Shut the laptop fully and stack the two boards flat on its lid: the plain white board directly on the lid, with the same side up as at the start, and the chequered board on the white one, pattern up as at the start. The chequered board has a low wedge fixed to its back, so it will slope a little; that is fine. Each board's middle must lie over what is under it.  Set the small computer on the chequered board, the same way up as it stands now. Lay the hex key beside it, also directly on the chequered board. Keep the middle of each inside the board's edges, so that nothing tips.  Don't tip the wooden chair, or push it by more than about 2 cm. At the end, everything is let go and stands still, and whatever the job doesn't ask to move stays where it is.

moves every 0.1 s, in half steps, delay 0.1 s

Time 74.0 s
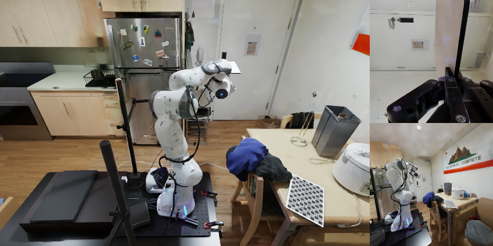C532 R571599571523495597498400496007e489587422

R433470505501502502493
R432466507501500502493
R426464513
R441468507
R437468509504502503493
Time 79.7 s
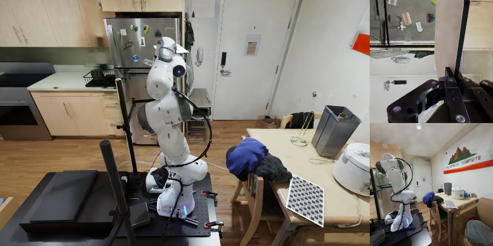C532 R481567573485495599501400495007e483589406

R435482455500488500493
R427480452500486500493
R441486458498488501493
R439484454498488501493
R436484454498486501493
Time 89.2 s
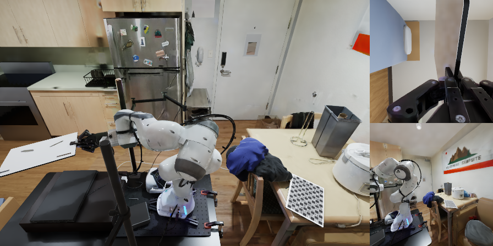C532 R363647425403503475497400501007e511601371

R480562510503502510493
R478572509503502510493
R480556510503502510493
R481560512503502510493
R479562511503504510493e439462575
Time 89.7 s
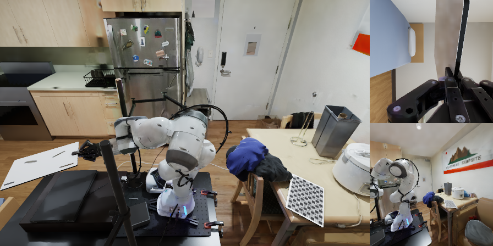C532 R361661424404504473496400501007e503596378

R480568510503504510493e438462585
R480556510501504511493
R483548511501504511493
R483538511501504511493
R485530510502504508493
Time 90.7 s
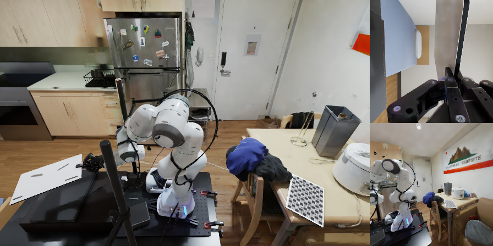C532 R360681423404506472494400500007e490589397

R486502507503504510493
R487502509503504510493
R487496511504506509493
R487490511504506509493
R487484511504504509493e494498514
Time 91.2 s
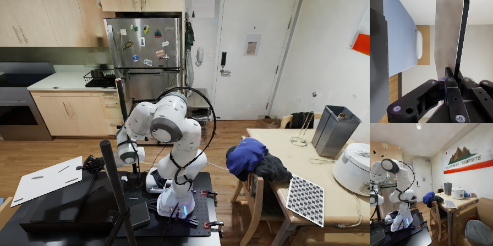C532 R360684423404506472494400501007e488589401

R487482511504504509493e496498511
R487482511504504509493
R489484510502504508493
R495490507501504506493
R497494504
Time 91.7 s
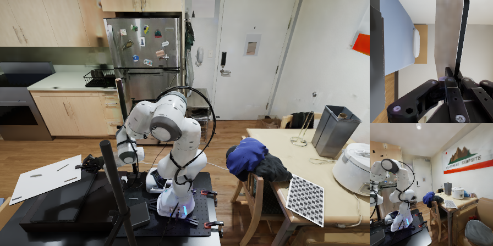C532 R358682424404503473497400499007e488589402

hold
hold
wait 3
R506518495501498497493
R509536491
R514564484503496492493
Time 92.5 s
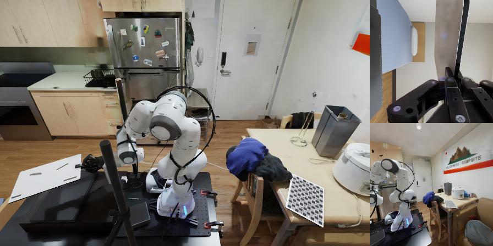C532 R358683424404503474497400498007e486588406

R521588478504494489493
R516574483504496489493
R516582483504494489493
R515588481504492487493
R513576482505492488493
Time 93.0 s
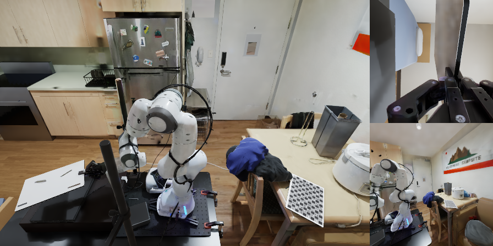C532 R361696421404508473493400496007e482589417

R514580479504492487493
R513582478504490487493
R508576480504490489493
R504568485503492492493
R498566492500494496493
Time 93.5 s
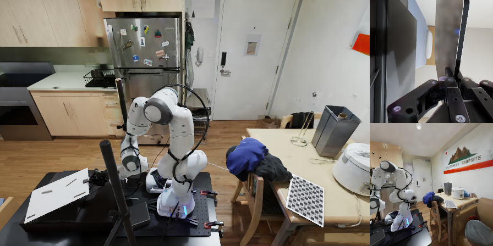C532 R364707419405513472488401494007e477591431

R498570492500494496493
R499568489500492496493
R497564486500492496493
R496550484500490496493
R497536481501490497493
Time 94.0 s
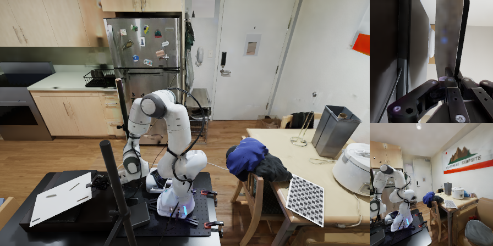C532 R364717420405514473487401494007e472597447

R495530480504490487518
R496530479507490479518
R495532480510490470530
R496534479510492466522
R497534481508494462526
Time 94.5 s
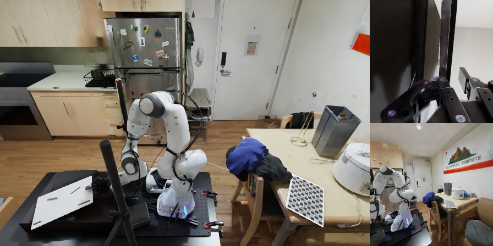C532 R363723420407523472478403491033e469600450

R500532482508496462517
R500532487507496461517
R503534487507496461508
R510522493505496470507
R516512496504498480500
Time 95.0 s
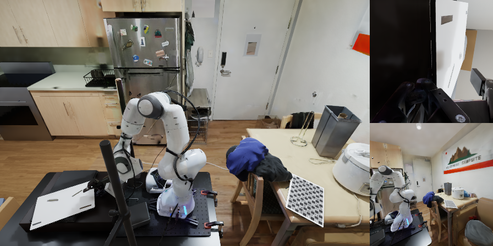C532 R361730418413542472461409487058e467600448

R532504502502498486500
R547504508501500488500
R563502513502500490500
R578498517504498489500
R574470514506496486491
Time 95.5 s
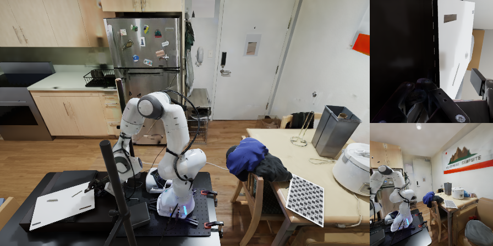C532 R365731420414544474457410487058e469598443

R567442509506496481491
R555404502511494472481
R550384502516494461488
R547388505521496458484e626464199
R544394516522504460493e628486234
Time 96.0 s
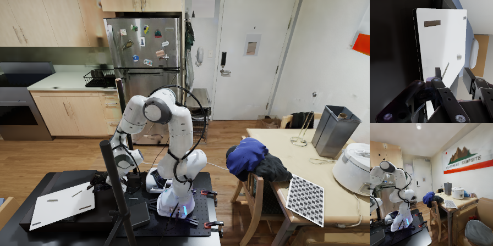C532 R369719418421552468451415482036e479590423

R538418521516514470494
R536448522508518480500
R537482524507512487500
R535506529505508488500
R530514528505504488500
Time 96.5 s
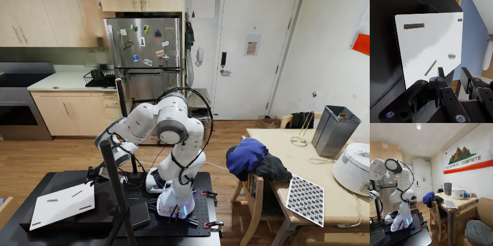C532 R371707419425561474442421481030e491589398

R524514521504502491500
R516508514505502493500
R511504508504502496500
R504500504
hold
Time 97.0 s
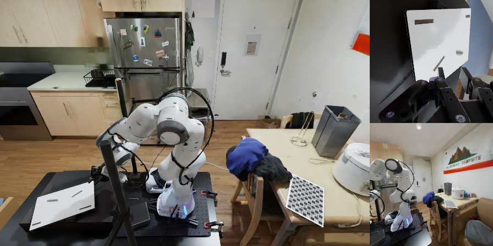C532 R373708422427564476439423481030e492589397

hold
R500500496
R500500496
hold
hold
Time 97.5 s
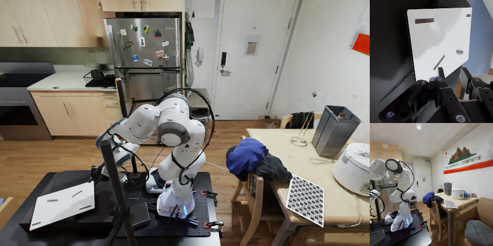C532 R373708421427564476439423480030e493589395

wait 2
R487482509504498504500e501500497
R451428531514492515500e509502487
R404340564534484532500e521508467
R366232599554478549500e534514447
R393270581544482543500e528512457
R402204585561476550500e534520443
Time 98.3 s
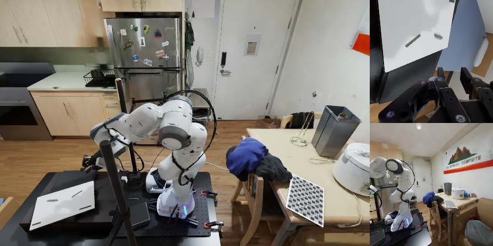C532 R358681432419556483454421460030e496591391

R445296555546480533500e522514460
R451204567570476541500e529522445
R472284547553482529500e519516462
R489186550577480537500e526526444
R502274535558486527500e516520461
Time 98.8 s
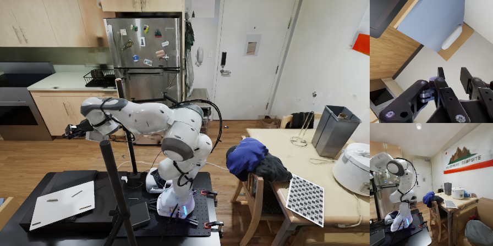C532 R349634441410542492475434429030e502595381

R530188528582486530500e520530445
R530280521562490520500e510522462
R563212504583492523500e512532449
R550302506561494514500e504522467
R581254488577498515500e505530457
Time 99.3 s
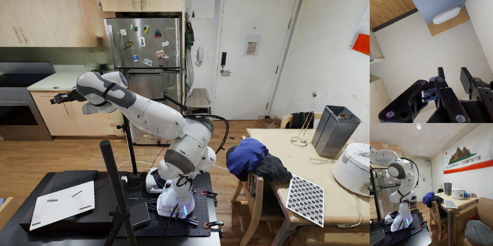C532 R356584440404528504487469406030e507601371

R603244473585504513500e504534455
R584304485565504510500e499524467
R585328477560504508500e496524470
R562388494545504504500e491514482
R539430516531504500500e486502494
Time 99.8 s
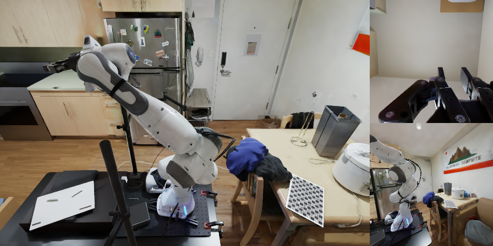C532 R372547429403515516485507401030e510607363

R521464532519502497500
R508484543510500497500
R503490546507500496500
R502492544505498497500
R503492541504498496500
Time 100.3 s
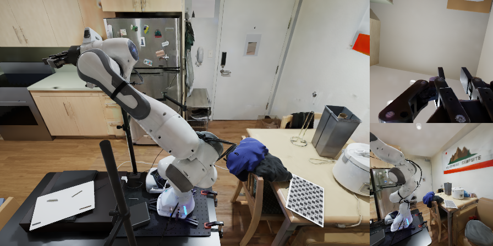C532 R374544429403514519483514402030e510608362

R502490535
R498490523
R496490509
R495494498
R497498495
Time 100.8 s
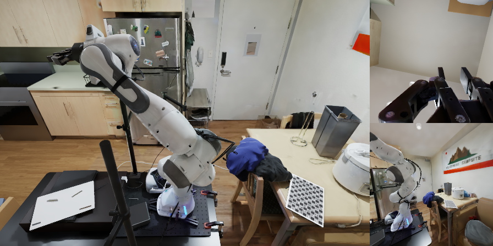C532 R375542434403516518484515402030e508607363

R499500494
R499502494
R500504496
R500504496
R500504496
R500504496
R501504497
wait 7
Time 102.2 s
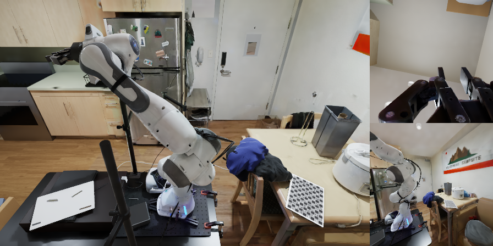C532 R374542433403516518485515402030e508607363

R504504521498504501500e497500499
R514514572491510500500e484494504
R535530650482520500500e465486511
R566548738470534499500e442476522
R555538698477526498500e448478522
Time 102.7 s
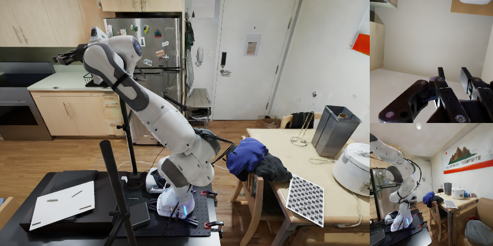C532 R379547448405517525476508403030e505606364

R585554737468530498500e437470536
R634572775461538502500e429464547
R615560715470530502500e444472539
R667580747461536506500e437468552
R616554659473524505500e457476539
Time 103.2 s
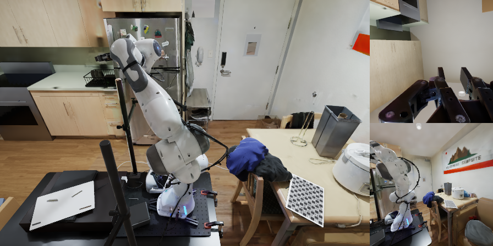C532 R401559495412522542454486412030e495601370

R686578696465534511500e448472553
R759604717458544519500e445468568
R715586670466536517500e457474557
R766604664461540524500e458470573
R672568597475524517500e477478552
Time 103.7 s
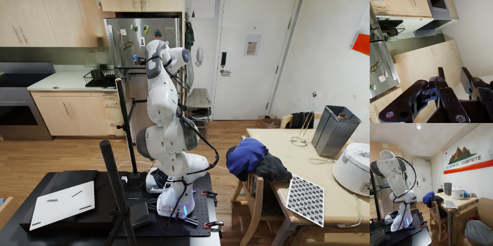C532 R443576530423525559436462433030e486597379

R735588594471534526500e475476562
R791604580470542533500e478474572
R732584556476534528500e482480558
R757594534477536534500e490478565
R758594509480538537500e499478565
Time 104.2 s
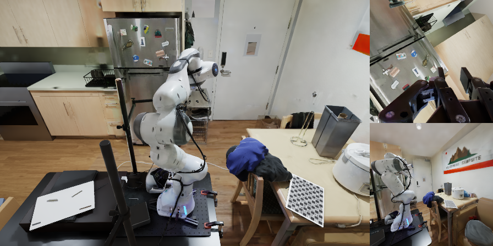C532 R491592544436523573432440459030e482593389

R691572501485528528500e500484549
R690572483488528529500e505484549
R672564472491526527500e507486546
R659560465493524526500e510488542
R619548469495516521500e510490533
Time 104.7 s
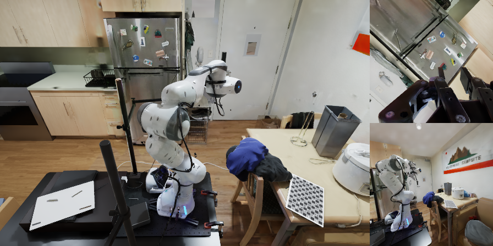C532 R531606540450517585438425479030e482591396

R563530484497508513500e510492524
R521514498498500505500
R500506504
R496504506
R498504505
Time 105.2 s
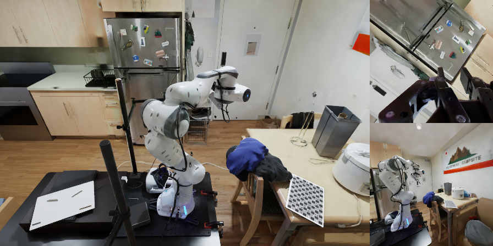C532 R539609538453515587441421482030e482590399

R498504505
R499504507
R501504506
R503502505
R504500504
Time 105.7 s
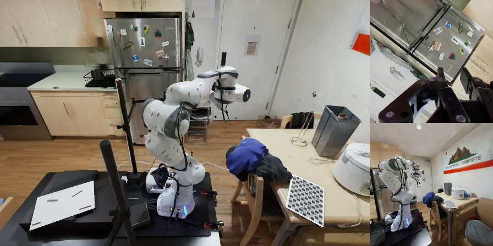C532 R538610538452515586442421481030e483590400

R504498503
hold
hold
hold
hold
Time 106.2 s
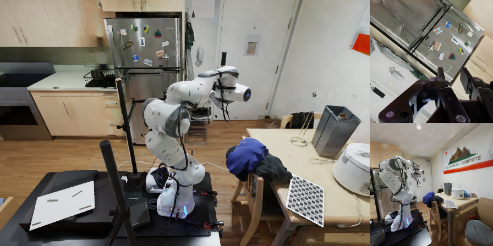C532 R539609539452515586442421481030e484589402

hold
R514508497498504501500e502500504
R558526495496512506500e511494517
R623556487494524510500e527488540
R699592472491538518500e551482562
R766628447492550524500e582480578
R709602458494540519500e573484560
R740624429496548522500e596488562
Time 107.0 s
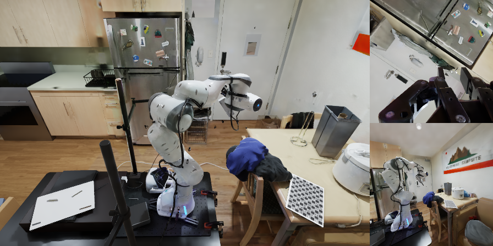C532 R572625531470517594447415498030e491588409

R771652384496558527500e619496559
R713618402497548521500e595498542
R740656346497556526500e623506535
R658606396498538519500e589508520
R690650331496552524500e613518511
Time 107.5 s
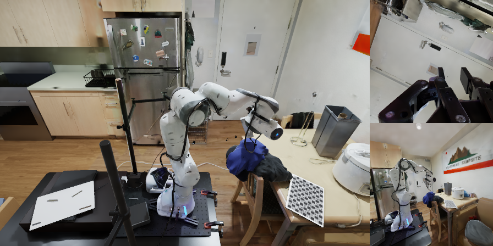C532 R613651507499518598463409516030e509587417

R634608379497538517500e583514505
R661660303496554524500e612528491
R612620358497540517500e581522493
R625670285496554524500e606536471
R585624348497538517500e580530476
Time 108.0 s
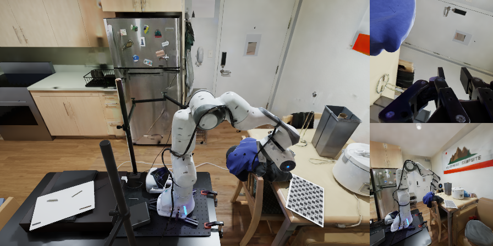C532 R639676474525521595481405526030e526591415

R585668281498552523500e597544453
R567700236500560527500e606560431
R547662295500548522500e583548443
R521678275501550524500e582560427
R499676284501550524500e573564423
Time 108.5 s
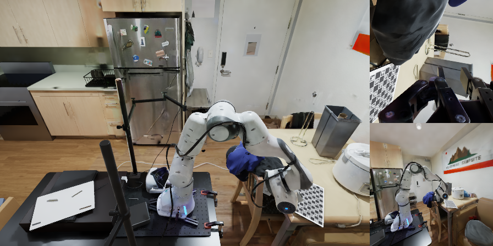C532 R649707429550527582505404528030e542599404

R482674285499550525500e562566419
R468656312500544522500e548560427
R474614372499530516500e534546447
R488566437498516510500e520526477
R503528483496508506500
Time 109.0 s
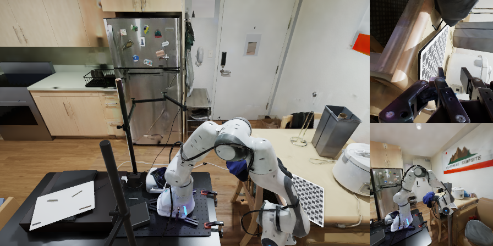C532 R643733395566532568522405523030e550609391

R510506506
R507500510
R504502509
R501504506496502504500
R499504503496502504500
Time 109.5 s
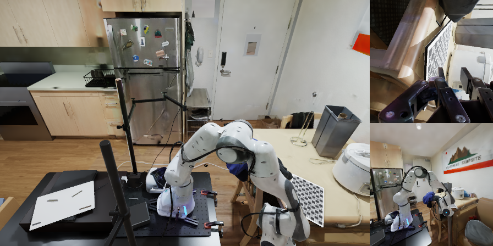C532 R645734396566533568523405523030e551610391

hold
R497500499
R495496498
R495494498
R494494501
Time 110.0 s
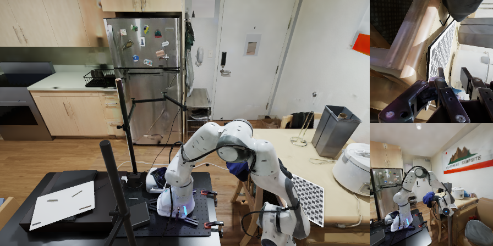C532 R645734396566534567524406525030e551610392

R495496503
R496498502
hold
hold
hold
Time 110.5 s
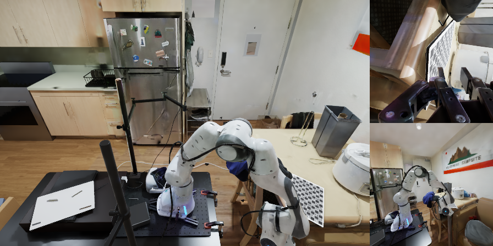C532 R644734396566534567524406524030e552611391

hold
R503516505510500497500
R507532510519502493500
R513552516530502489500
R518572518539502485500
R528578515538502481500
R536576513535504480500
R544558516525502483500
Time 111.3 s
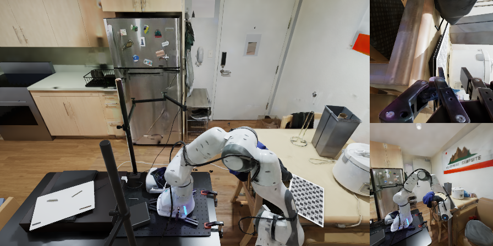C532 R645742400569519570522403505030e558619387

R549536522517502485500
R551518526509500487500
R553506529505500488500
R548504529502500490500
R547508530500500491500
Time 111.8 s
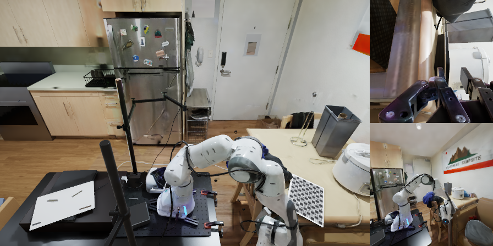C532 R652745406570512571518402498030e563628384

R538514526499500494500
R532518520
R525516510500500496492
R520516504502500495492
R515514499502502495495
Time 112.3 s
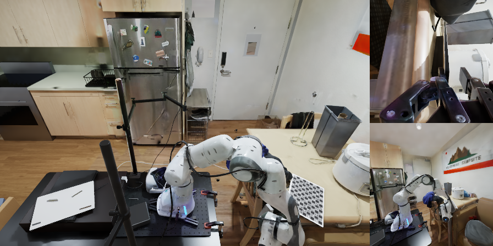C532 R655745409570512571517402499022e564629386

R515514499
R515512499
R513512500
R511510499
R508508498
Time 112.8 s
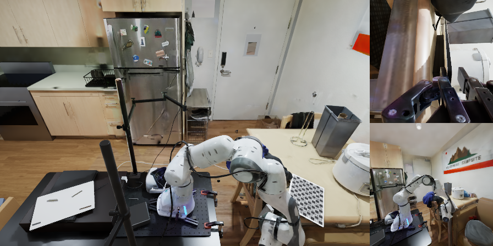C532 R656746410570511571517401498022e565630386

R503504496
R500500496
R496496497503500496478
R496492500504498496478
R496494500506498495481
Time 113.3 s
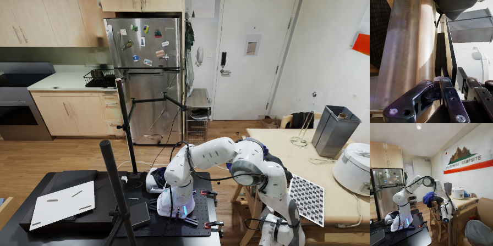C532 R657747409571509570515401498009e566632384

R496496502506498495490
R496498502504498496493
R496496502503498496493
R504490496503498496493
R513488487
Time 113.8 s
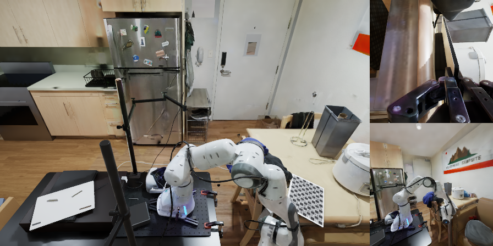C532 R657748409571506570512401495007e566634383

R524484472
R532482461
R536468460504496498493
R535458462504496498493
R539428467501496493493
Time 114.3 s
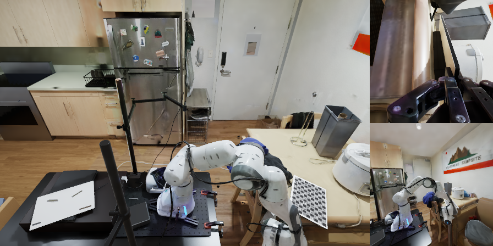C532 R660745404572504570510401495007e566634382

R536404478500494491493
R524380490501492488493
R512360501503490487493
R504352507503490487493
R496354509501490488493
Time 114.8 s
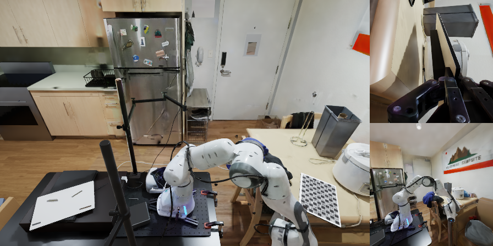C532 R668730399571498570501400497007e563630382

R487376513503490492493
R480400514503490496493
R476430514504492500493
R476452514505494502493
R476464514505494502493
